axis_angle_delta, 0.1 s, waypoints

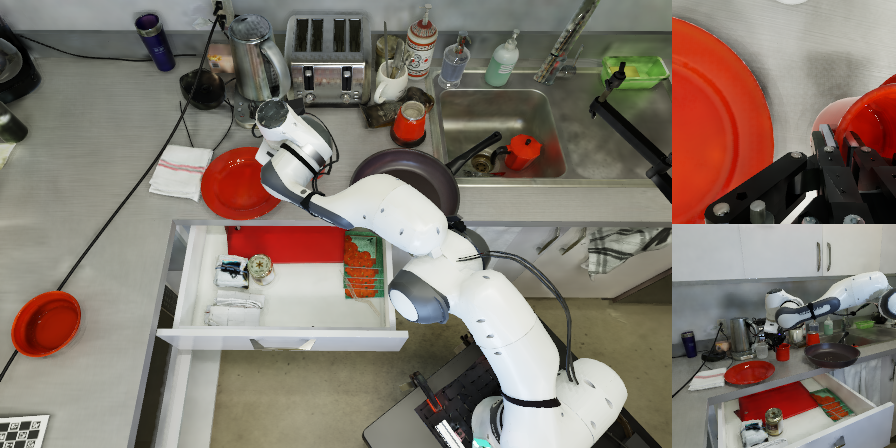R 858 4 276, 24 -26 -94, -47 -88 12, 8. Camera 205 344 1286, 37 -27 -89, -59 -81 0

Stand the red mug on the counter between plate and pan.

position: -0.1 0.1 -1.0; rotation: -0.54 -0.28 0.80 0.3; gripper: 0.0
